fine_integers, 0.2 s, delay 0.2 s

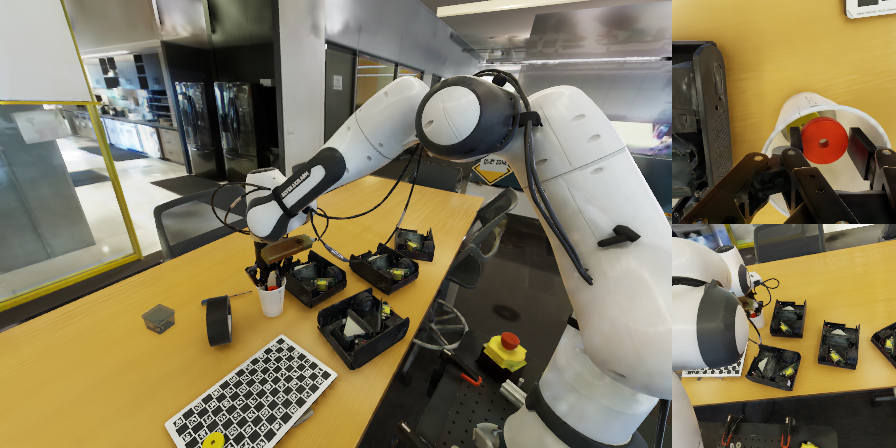R 668 99 92, -4 1 -100, 9 100 1, 36. Camera 117 462 603, 59 -68 -42, -74 -67 4
66764,9866,9226,-1382,-31016,-185,3630

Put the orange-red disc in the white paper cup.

67379,9539,8065,-1397,-31300,58,5
